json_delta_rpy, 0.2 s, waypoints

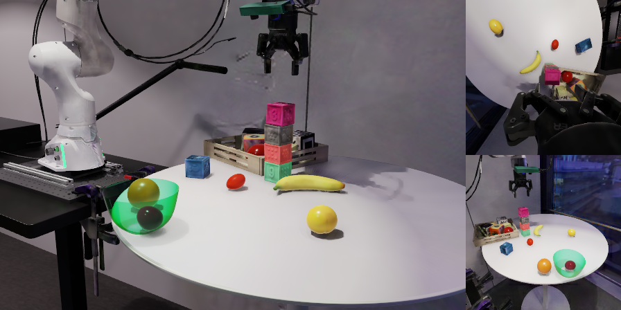R 626 164 290, -1 0 -100, -98 20 1, 88. Camera 1177 -891 375, -54 81 -25, 83 55 0

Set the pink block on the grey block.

{"arm": {"position": {"x": 0.1, "y": -1.3, "z": -1.5}, "rotation": {"roll": 0.1, "pitch": 0.1, "yaw": 0.0}}}
